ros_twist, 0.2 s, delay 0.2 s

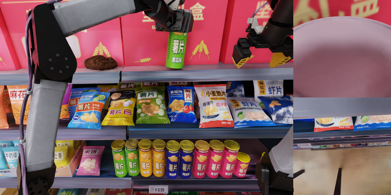R 270 -330 318, 47 -2 -88, -3 -100 0, 93. L 408 -103 431, 81 -52 -28, -55 -83 -5, 68. Camera -238 -4 427, 92 4 -40, 3 -100 -3

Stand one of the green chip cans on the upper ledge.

right_twist: {linear: {x: 0.000, y: 0.000, z: 0.000}, angular: {x: 0.00, y: 0.00, z: 0.00}}
right_gripper: {position: 0.093}
left_twist: {linear: {x: -0.004, y: 0.006, z: -0.066}, angular: {x: 0.05, y: 0.07, z: 0.02}}
left_gripper: {position: 0.062}
